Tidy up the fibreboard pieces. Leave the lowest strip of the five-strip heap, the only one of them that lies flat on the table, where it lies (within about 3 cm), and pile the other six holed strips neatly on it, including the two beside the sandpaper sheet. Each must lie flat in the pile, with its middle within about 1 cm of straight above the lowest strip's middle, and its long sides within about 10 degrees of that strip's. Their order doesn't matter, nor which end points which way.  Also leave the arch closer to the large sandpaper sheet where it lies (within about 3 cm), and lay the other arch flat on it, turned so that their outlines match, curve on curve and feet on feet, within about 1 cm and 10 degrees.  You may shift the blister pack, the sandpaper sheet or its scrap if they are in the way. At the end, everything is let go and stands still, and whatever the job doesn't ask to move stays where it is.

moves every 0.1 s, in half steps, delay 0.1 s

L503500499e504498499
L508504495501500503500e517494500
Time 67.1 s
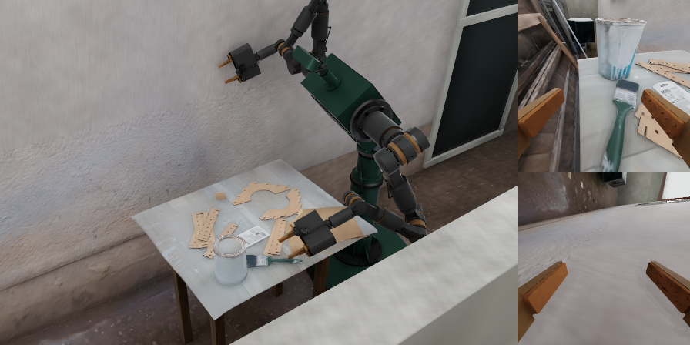C535 R458718750412535468467406489072e563630766 L519787553412536469466498594072e644804596

L520508486503498503500e532488501
L531510479505498504500e546482502
L540508472504498506500e559476502
L553506466504494508500e571466502
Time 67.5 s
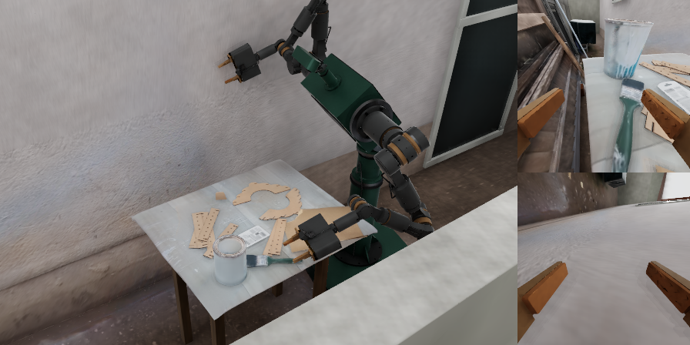C535 R458718750412535468467406489072e563630766 L524788549411534468465495593072e651801597

L561500460504494508500e582456504
L571492457503496510500e584448503
L578476456502494513500e591436507
L582466455500494513500e592426505
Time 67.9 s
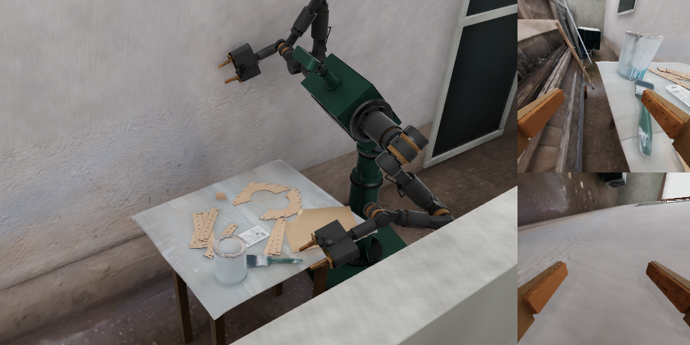C535 R458718750412535468467406489072e563630766 L537786540410527465461489592072e668791598

L584448456498494516500e590418505
L584430460496496518500e586408503
L579416469494498517500e580400501
L574400478491500518500e572394500
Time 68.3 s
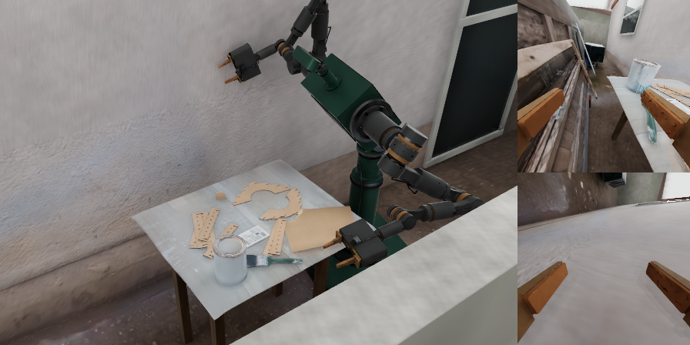C535 R458718750412535468467406489072e563630766 L555772531409513461459486590072e687773599

L565386490490504522500e563390502
L556378499490506522500e553390500
L543374509488510521500e545386493
L532370522488512521500e537390492
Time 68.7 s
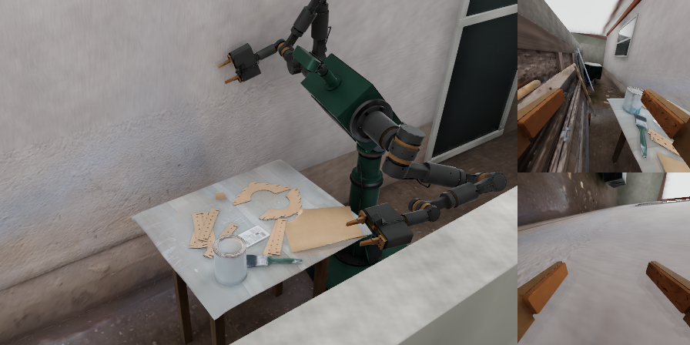C535 R458718750412535468467406489072e563630766 L569744529407492463465486593072e700750600

L525374532491514520500e527394495
L517380540491516520500e519400494
L512390545491518518500e512408491
L507402545494518517500e505418491
